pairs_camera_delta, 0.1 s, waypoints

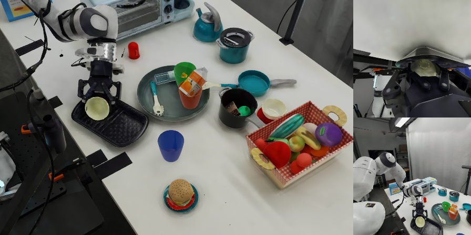R -259 -22 1247, -7 100 -5, 100 6 -6, 76. Camera 982, 0 -63 -78

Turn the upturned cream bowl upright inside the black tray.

position x=-1 y=-1 z=-1 rotation rx=+0.2 ry=-0.2 rz=+0.5 grip=-15
